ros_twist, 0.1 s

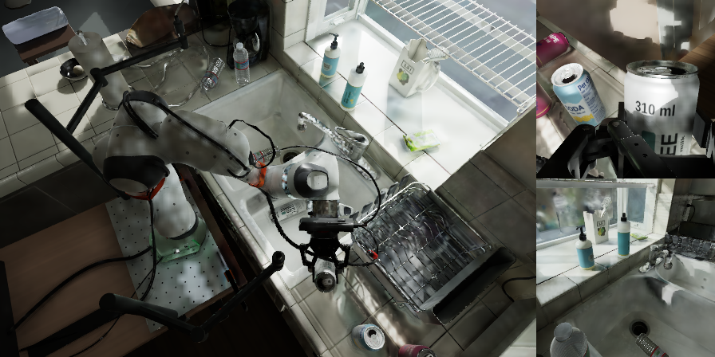R 291 -441 160, -42 -80 -43, -80 55 -23, 57. Camera 86 -480 1013, 23 41 -88, 87 -50 0

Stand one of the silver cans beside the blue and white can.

twist: {linear: {x: -0.011, y: -0.125, z: 0.002}, angular: {x: -0.42, y: 0.49, z: 0.32}}
gripper: {position: 0.057}
